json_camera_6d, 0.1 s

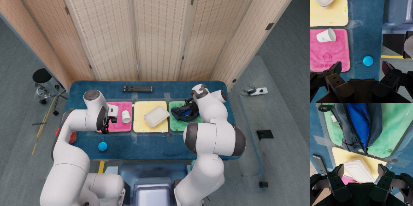R 228 56 1250, -54 31 79, 14 95 -27, 70. L -278 134 1022, -1 52 85, 1 85 -52, 85. Camera 1251, 1 -53 -85
{"right": {"position": [0.228, 0.056, 1.250], "rotation": [0.831, 0.035, 0.555, 0.142, 0.952, -0.273], "gripper": 0.070}, "left": {"position": [-0.278, 0.134, 1.022], "rotation": [1.000, -0.005, 0.012, 0.011, 0.854, -0.521], "gripper": 0.085}}

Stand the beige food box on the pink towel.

{"right": {"position": [0.229, 0.053, 1.240], "rotation": [0.833, 0.035, 0.552, 0.145, 0.949, -0.280], "gripper": 0.070}, "left": {"position": [-0.278, 0.134, 1.022], "rotation": [1.000, -0.005, 0.012, 0.011, 0.853, -0.521], "gripper": 0.085}}
